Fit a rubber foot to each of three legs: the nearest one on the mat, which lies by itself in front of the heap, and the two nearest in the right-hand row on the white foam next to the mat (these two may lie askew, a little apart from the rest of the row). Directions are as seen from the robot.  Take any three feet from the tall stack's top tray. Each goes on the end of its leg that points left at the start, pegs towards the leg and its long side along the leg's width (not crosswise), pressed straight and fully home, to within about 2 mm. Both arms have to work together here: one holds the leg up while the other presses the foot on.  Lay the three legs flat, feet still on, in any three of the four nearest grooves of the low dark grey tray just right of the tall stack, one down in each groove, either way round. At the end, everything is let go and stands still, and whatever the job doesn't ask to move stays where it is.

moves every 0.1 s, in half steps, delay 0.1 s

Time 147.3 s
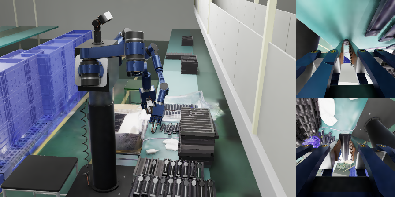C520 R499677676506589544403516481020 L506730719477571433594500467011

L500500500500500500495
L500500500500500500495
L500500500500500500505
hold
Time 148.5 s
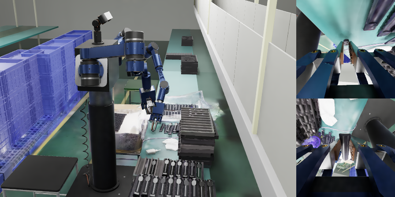C520 R499677676506589544403516481020 L506725719477570433594500467011

L500484502
L500496500
hold
hold
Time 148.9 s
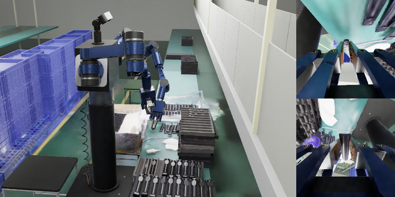C520 R499677676506589544403516481020 L506723719477570433594500467011

L502498498
L501490494502500504500
L501478490503500508500
L501468486503500512500
L501462486507500513500
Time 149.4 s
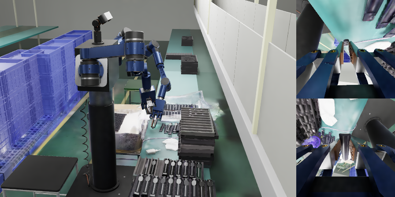C520 R499677676506589544403516481020 L505719718473571434594505467011

L502454486510500515500
L502448486514500517500
L503444490518498518500
L503438494520498516500
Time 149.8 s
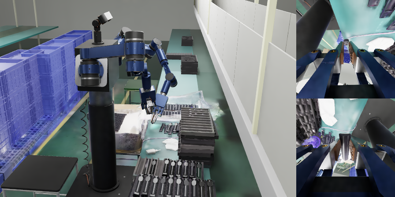C520 R499677676506589544403516481020 L505709716464572441593522470011

L504436500524496516500
L507436505526494513500
L509436511527494511500
L512436515531492509500
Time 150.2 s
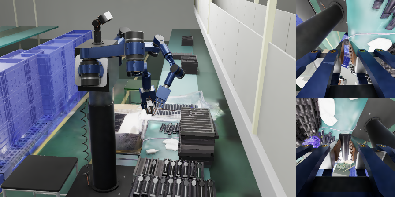C520 R499677676506589544403516481020 L505696717457577454590538480011

L514436517533490505500
L514438521532488503500
L516440522530488499500
L516442522528488497500
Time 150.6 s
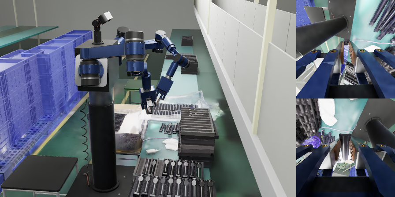C520 R499677676506589544403516481020 L508682722456585471589546499011

L514448523526488497500
L512456521522490496500
L510464517518490496500
L507472513514492497500
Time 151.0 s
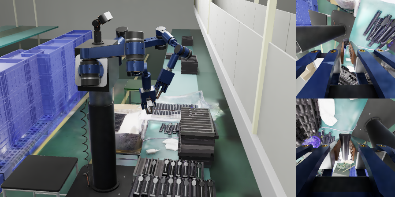C520 R499677676506589544403516481020 L510672727460590484589543515011

L505484506508496497500
L502496502
L502500500
hold
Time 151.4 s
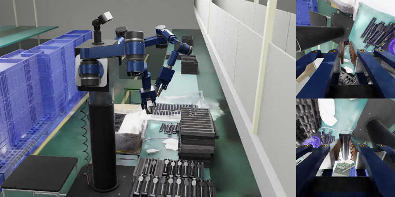C520 R499677676506589544403516481020 L511669728462591488589540520011

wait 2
R511494505499494492490
R539480522495476472490
R569458547489456449490
R586432571485442431490
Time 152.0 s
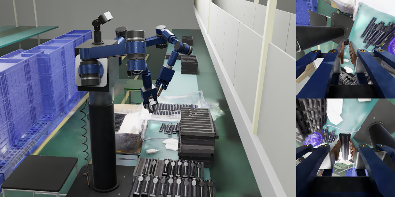C520 R505675679514589543410529468020 L512669728462591488589540520011

R590408591482436422490
R581392600481438418490
R557388603482446423490
R537402585483458439490
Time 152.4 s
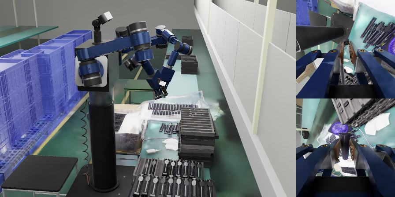C520 R524654698545578544463561430020 L512669728462591488589540520011

R516438555490474463490
R504478522497492486490
R500496504
hold
